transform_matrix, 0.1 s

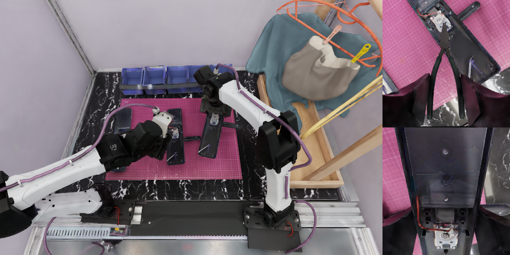R 384 -94 134, 44 -16 -89, -19 -98 9, 70. L 210 116 167, 66 -29 -70, -46 -89 -7, 47. Camera -119 -28 857, 51 4 -86, 6 -100 -1
right matrix: 0.880 -0.189 0.436 0.384 -0.130 -0.978 -0.161 -0.094 0.457 0.085 -0.885 0.134; gripper: 0.070
left matrix: 0.597 -0.458 0.659 0.210 -0.363 -0.886 -0.288 0.116 0.716 -0.067 -0.695 0.167; gripper: 0.047

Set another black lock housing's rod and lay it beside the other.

right matrix: 0.945 -0.073 0.320 0.382 -0.051 -0.996 -0.074 -0.078 0.324 0.054 -0.944 0.115; gripper: 0.028
left matrix: 0.563 -0.428 0.707 0.238 -0.311 -0.902 -0.298 0.134 0.766 -0.052 -0.641 0.161; gripper: 0.000
